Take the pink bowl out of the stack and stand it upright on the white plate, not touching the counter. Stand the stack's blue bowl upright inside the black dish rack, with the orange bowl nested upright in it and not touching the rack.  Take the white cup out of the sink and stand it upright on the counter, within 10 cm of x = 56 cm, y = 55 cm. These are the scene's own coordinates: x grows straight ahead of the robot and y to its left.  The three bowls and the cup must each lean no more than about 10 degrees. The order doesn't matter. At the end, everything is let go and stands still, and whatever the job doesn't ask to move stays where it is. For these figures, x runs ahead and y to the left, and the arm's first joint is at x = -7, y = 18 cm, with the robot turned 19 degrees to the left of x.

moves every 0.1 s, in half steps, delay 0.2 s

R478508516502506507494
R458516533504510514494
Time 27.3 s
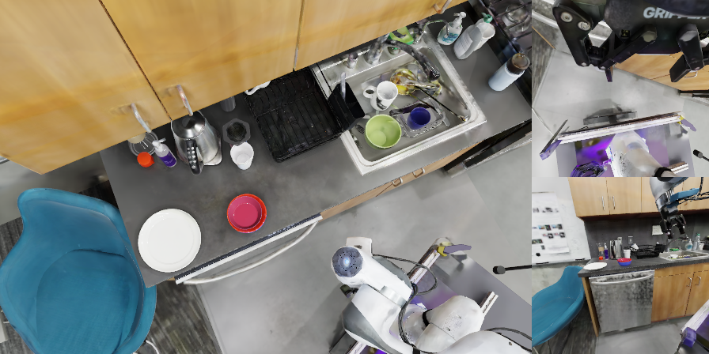C575 R578797253535593488425520436088e650717191

R425530558507518523483
R403540576507526530489
R383548591508532536478
R374552601507536538488
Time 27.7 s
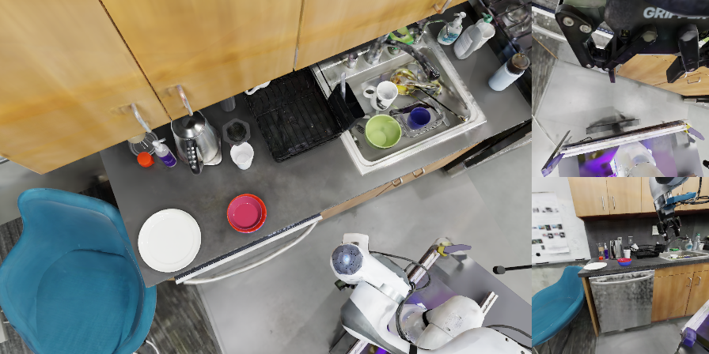C575 R572800258527596491422517439076e648716193

R366552605506538540477
R363550608506538540488
R363548610508538542476
R362548612508538542486
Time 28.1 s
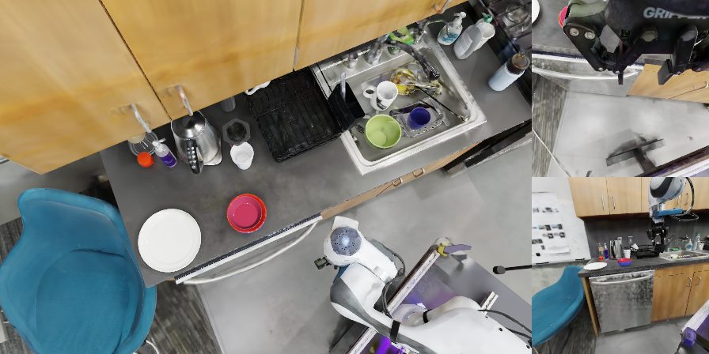C575 R554808271506600495412503453053e639713200

R362552612508538542474
R364558612510538543485
R367566611506532535487
R369572610504526528495
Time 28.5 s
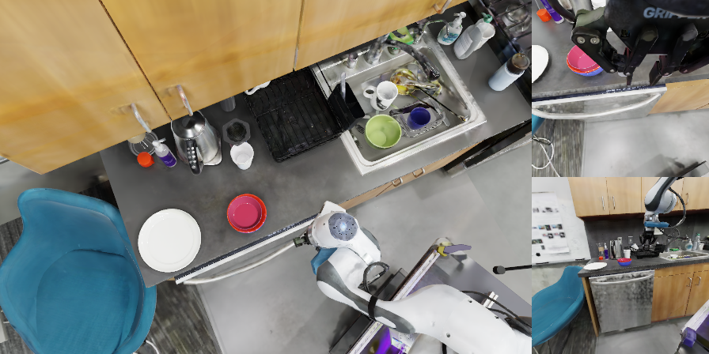C575 R534816287483598502407484468030e629711211

R373574603502520521500
R375574597500518519500
R391566579500514515500
R406554565500512513500
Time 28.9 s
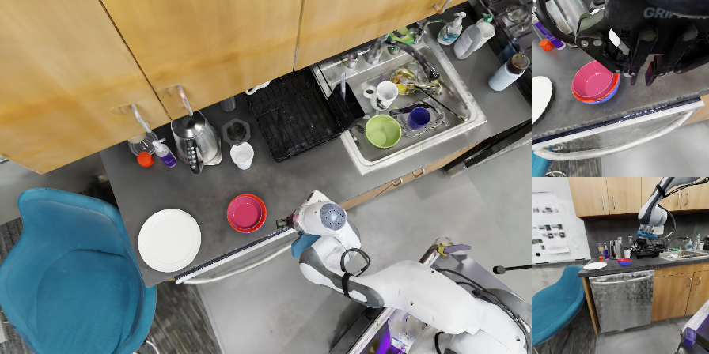C575 R520825300470595509406473478021e617712223

R432532542499508510500
R454512525498506508500
R471498514498504506500
R481490509
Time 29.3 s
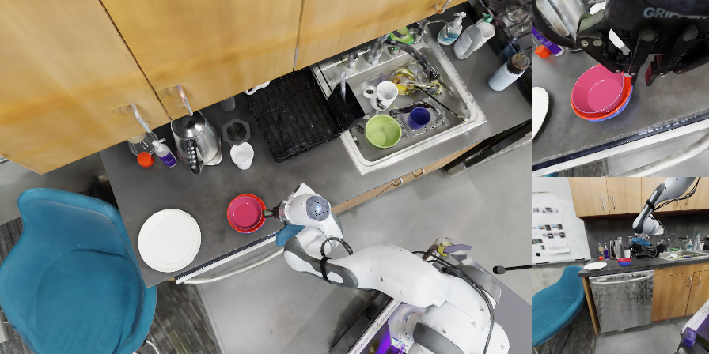C575 R507836310466593511407468482021e605718235

R484488505
R486490504
R489494503
R493498502
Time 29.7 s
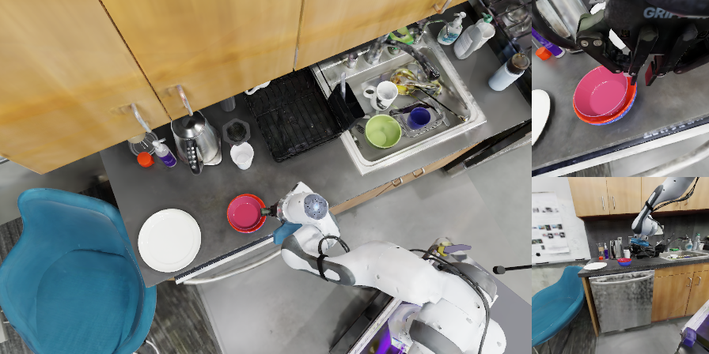C575 R505835311465593512407467483021e604719237

hold
hold
hold
hold
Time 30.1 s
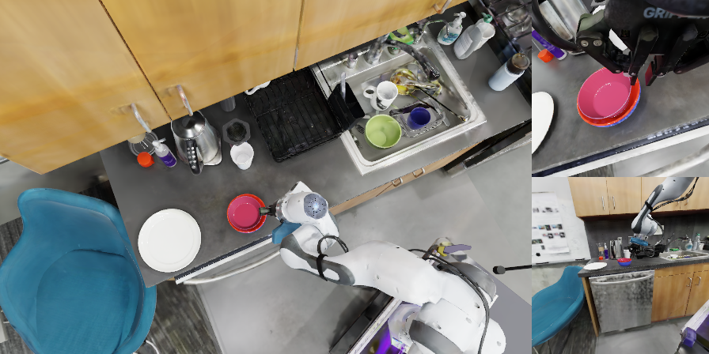C575 R504834311464592512407466484021e603719237

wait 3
R486506504
R472512508
R466520508
R464526508
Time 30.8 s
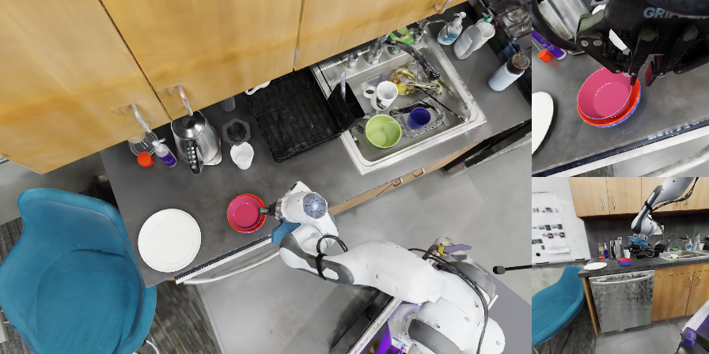C575 R503835311464592511407465484021e603719237

R470526507
R477524507
R481520509
R481518507
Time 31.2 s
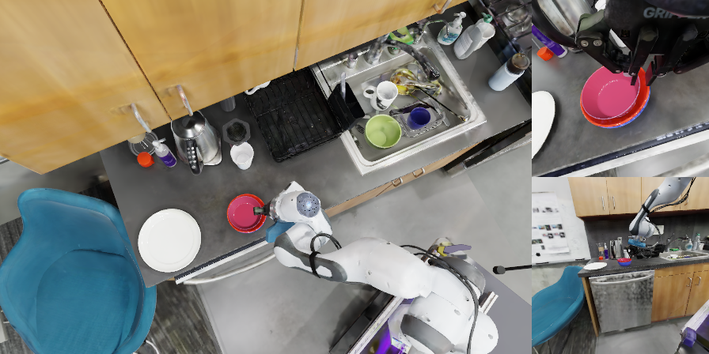C575 R499838311463592510408465485021e599721240

R483516507
R484518505
R486520506
R489522509
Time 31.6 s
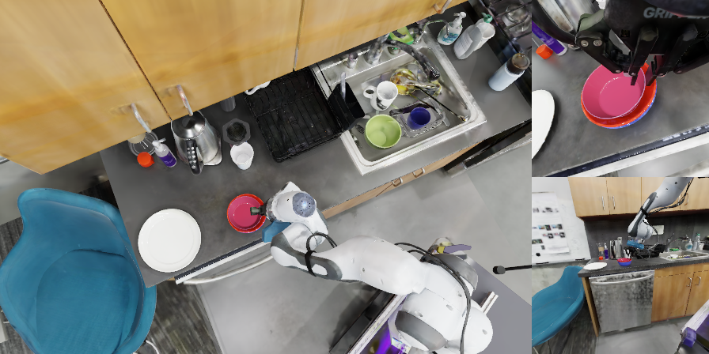C575 R496841312463592510408465485021e597723242

R493516508
R496510507
R498504506
R500500506
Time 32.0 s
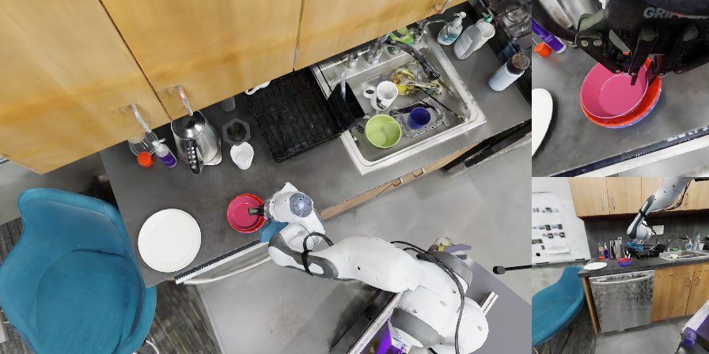C575 R495843312463592510408464485021e595725243

R500500506
R501500504
R501500504
R501502503
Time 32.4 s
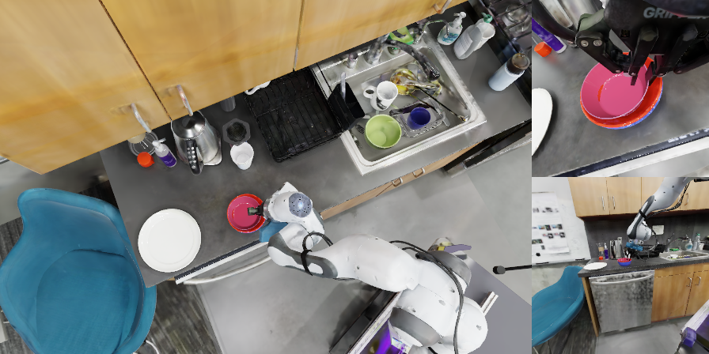C575 R494843312463592510408465485021e595725243

hold
hold
hold
hold
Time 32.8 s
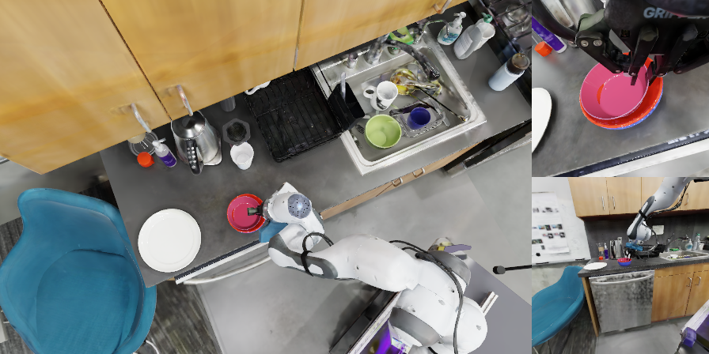C575 R494843312464592511407466484021e595725243

hold
hold
R502498501500500500480
R502498501500500500480
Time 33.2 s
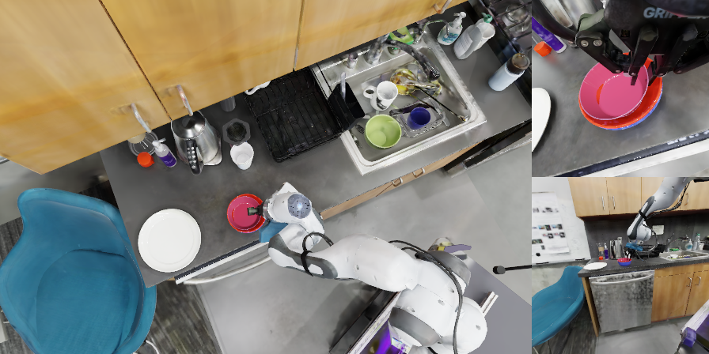C575 R494844312464593511407466484021e595725243

R502498501500500500482
R500498500500500500493
hold
hold
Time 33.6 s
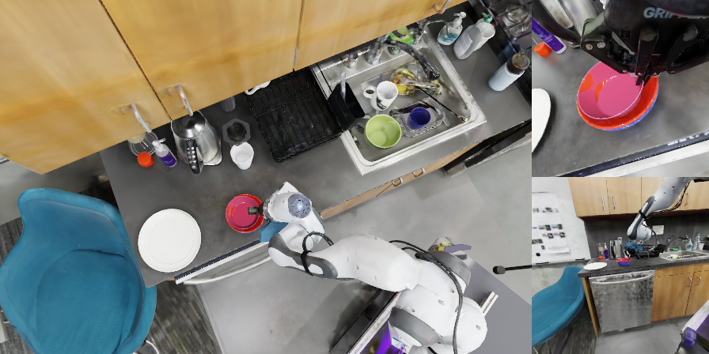C575 R494843313464592512407466484005e595725243

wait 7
R501478498
R501454498
R501430498
R504410495
R508408494
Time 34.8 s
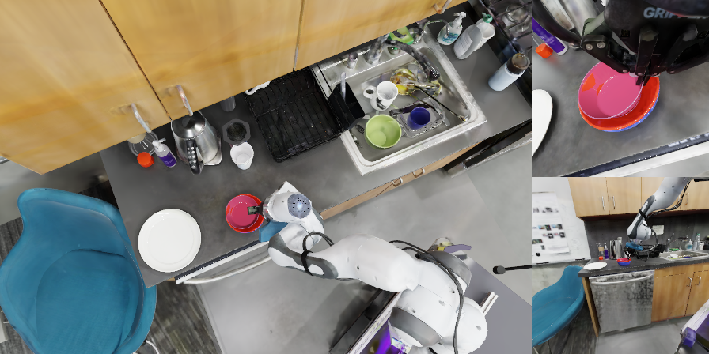C575 R494841313463592512408465484005e595724243

R509414492
R511442493
R508468494
R508488494
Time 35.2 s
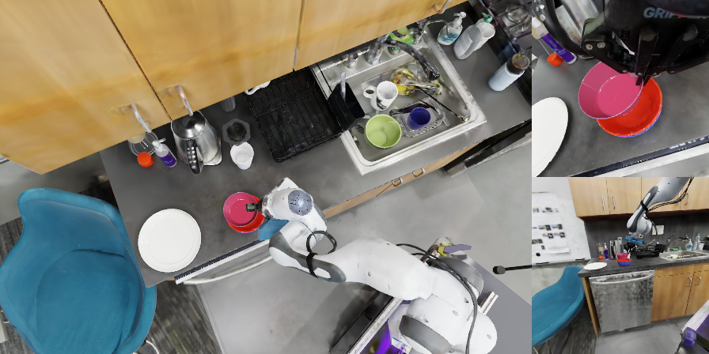C575 R493829313463592512408465484005e599721239

R506498495
R506500495
R506500495
R505498497
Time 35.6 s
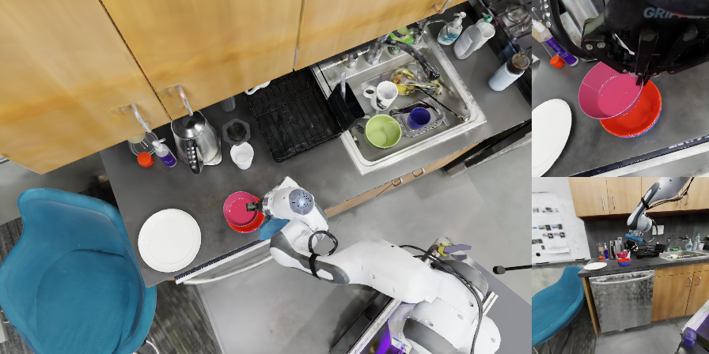C575 R494827313463592512408465484005e601720238

R503496497
R501496498
R501496498
R500496500
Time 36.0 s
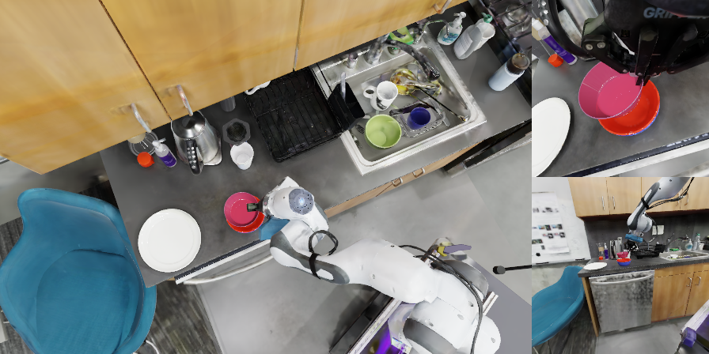C575 R494827313464593512407466484005e601720238

hold
hold
hold
hold
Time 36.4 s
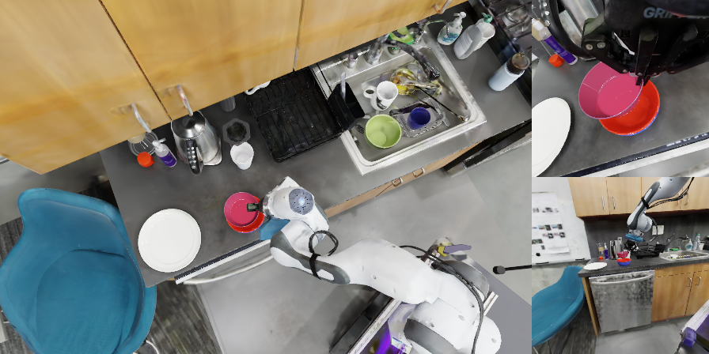C575 R495826313464593512407466484005e601720237

hold
R474502490
R447502481
R406504466
R372510460499500504496
R344516455
R329522457
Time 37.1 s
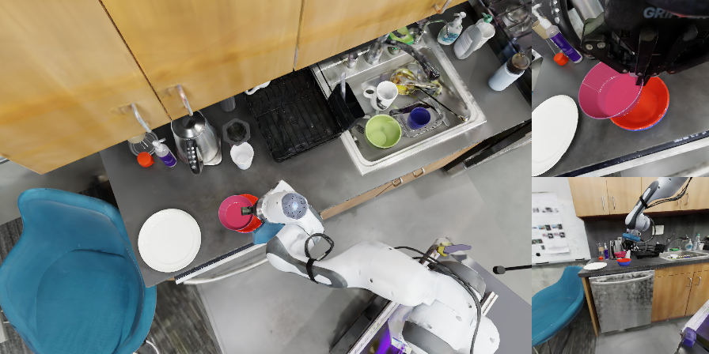C575 R488825308464592512407466484005e598721237

R322524459499502504496
R319524462
R317524463501502504496
R316524465
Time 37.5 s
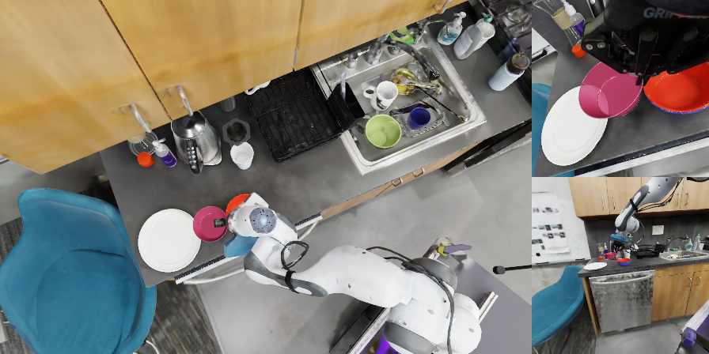C575 R469825300463592511408465484005e589726239

R329536469500500506496
R345550474
R380576488
R410594499
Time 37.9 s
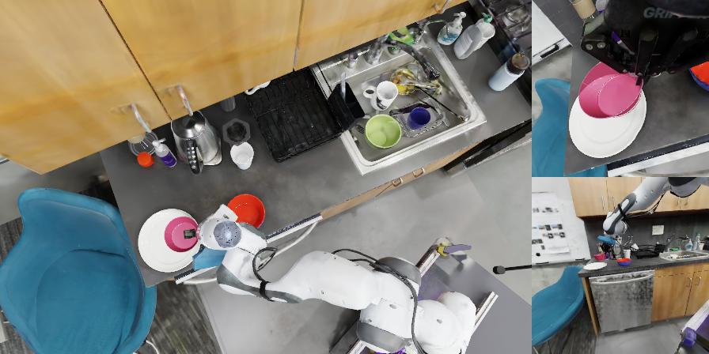C575 R445826291461591512408463484005e576737239

R441594509
R460588513
R471566512
R474550511500502506496
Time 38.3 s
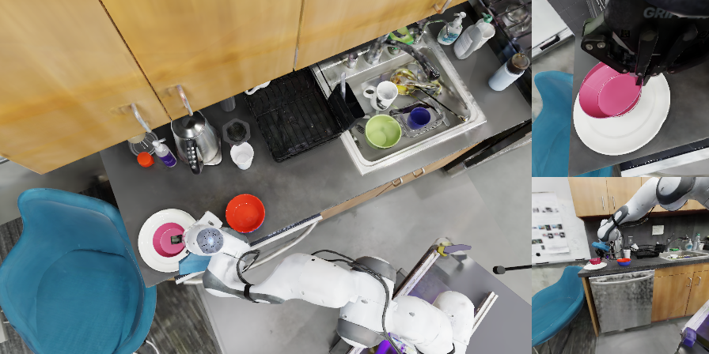C575 R433838288462592511408463484005e565750240

R477530507502502507496
R479518506502502507496
R479512506502502507522
R482510505500500506522
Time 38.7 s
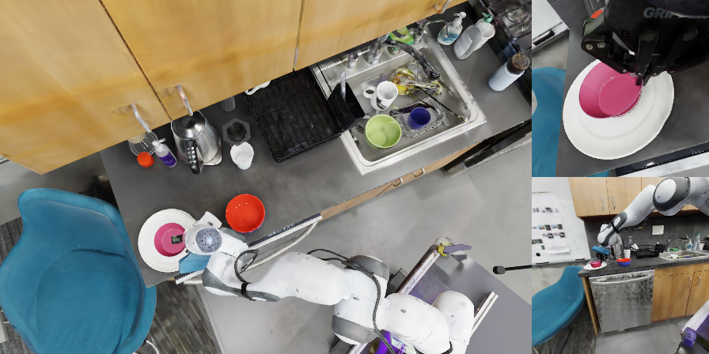C575 R432845289462592511408464484005e563755241

R482512505500500506521
R484514505500500506510
R486514504
R489512503
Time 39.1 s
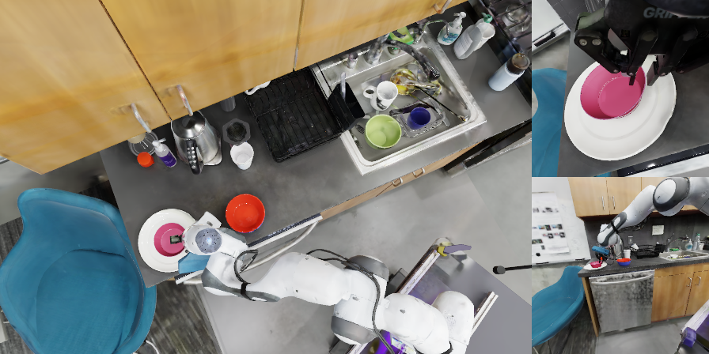C575 R431844289461591511408463484026e563755241

R493506502
hold
R498496499
R501494498
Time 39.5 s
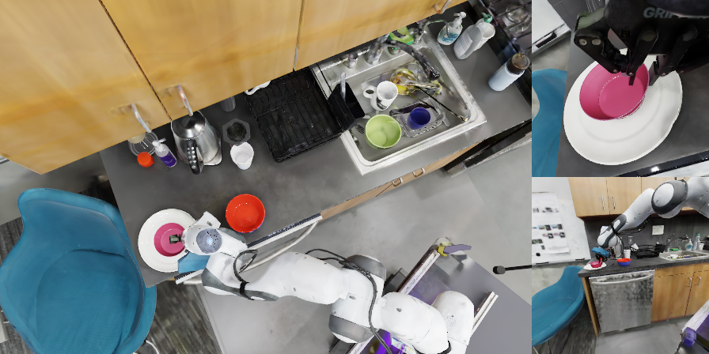C575 R429847289460591512409462484026e562757242

R503496497
R503498497
R505500497
R505500497
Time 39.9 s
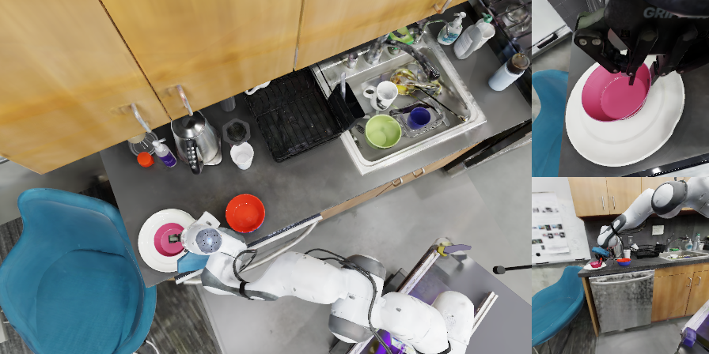C575 R429846290459590512409461484026e562758242

R505500497
R505500497
R503500497
R503500497
R505500497
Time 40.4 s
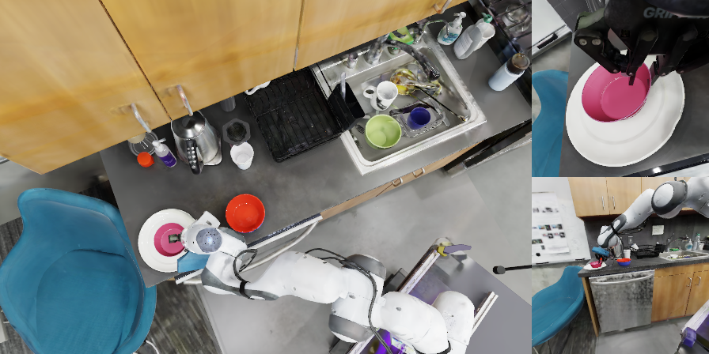C575 R429846290459590512409461484026e562758242

R505500497
R505500497
R505500497
R505500497
R505500497
R505500497
R504500499
R504498499
R503498499
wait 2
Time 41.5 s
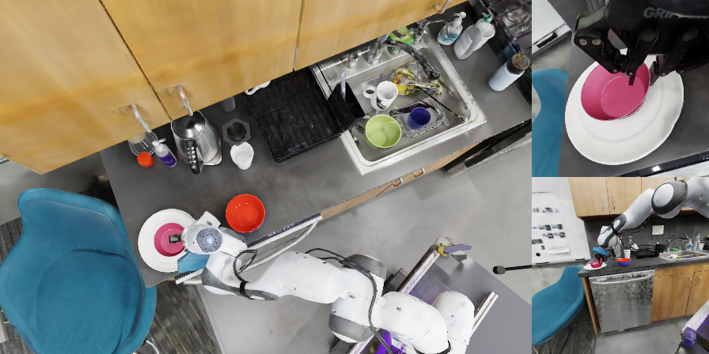C575 R429846289459591511409461484026e562758242

hold
hold
R511478497
R521454494
R541432496
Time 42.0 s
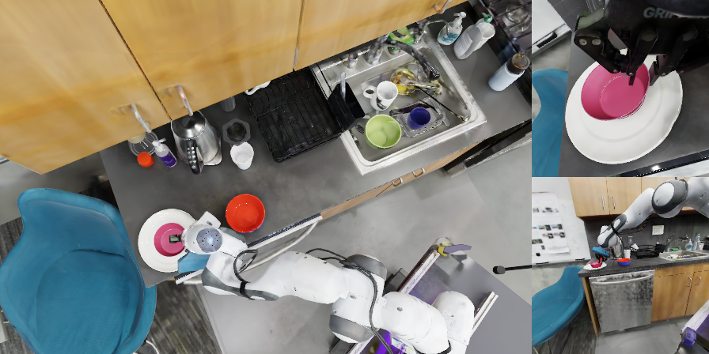C575 R429846289459591511409461484026e562756242

R561418500
R603436518501500496500
R640462534
R668484544499500496504
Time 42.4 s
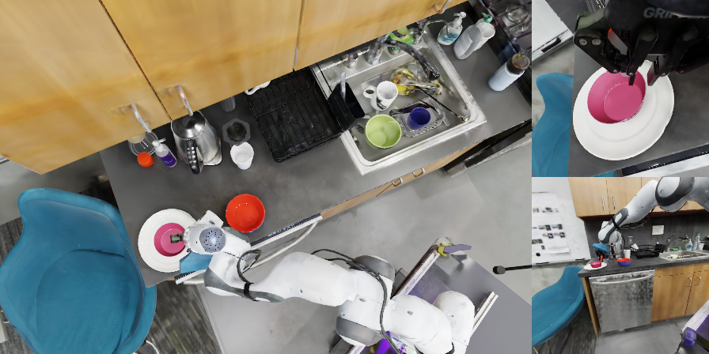C575 R433837289459590511409461484026e567749241

R679496550
R680498548501500498505
R679498546
R673494542
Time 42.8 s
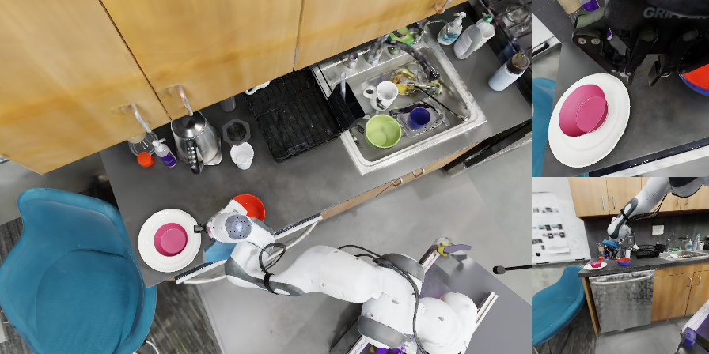C575 R455834297462592511408464485030e579736241

R671490543504500501500
R661490542
R650488543
R619488535505500504504
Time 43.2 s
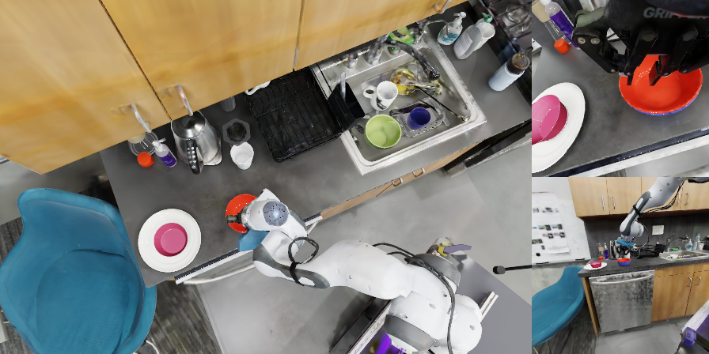C575 R482835305465593510407466485032e592726241

R591488531
R550488520505500504500
R519488514505500504500
R497488510505502504500
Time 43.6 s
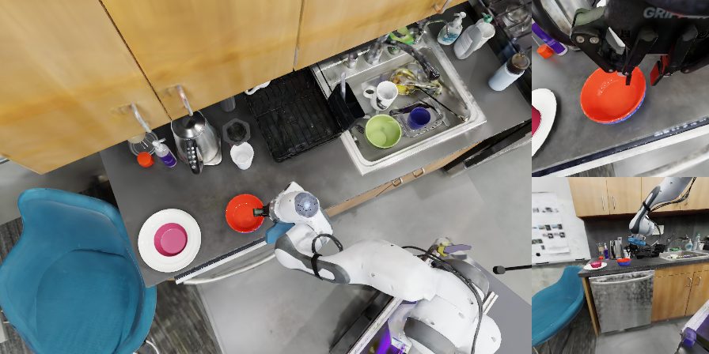C575 R501835310466593509407467484036e601720238

R488490511505502506500
R487490515505502506500
R488490517505502506500
R491492516505502504500
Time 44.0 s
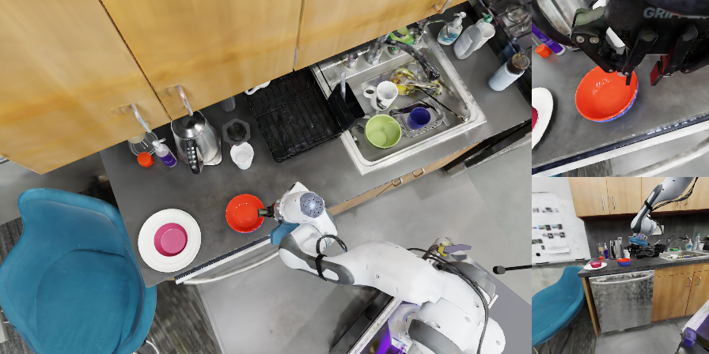C575 R504835309466593509407467484036e603719237

R492494512
R494498506
R494500505
R497502503
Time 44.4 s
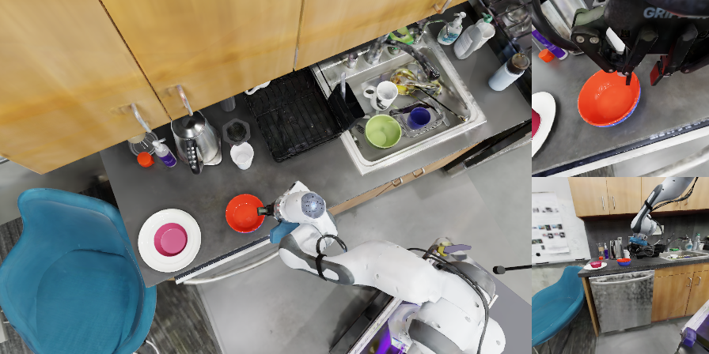C575 R503834311464593511407466484036e603719237

R497502503
R497502503
R497502503
R497502503
R497502503
R497502503
R497502503
R497502503
hold
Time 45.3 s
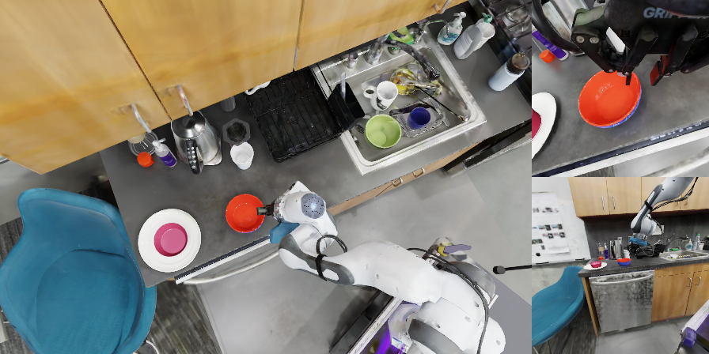C575 R503834311464592512407466484036e603719237

hold
hold
hold
hold
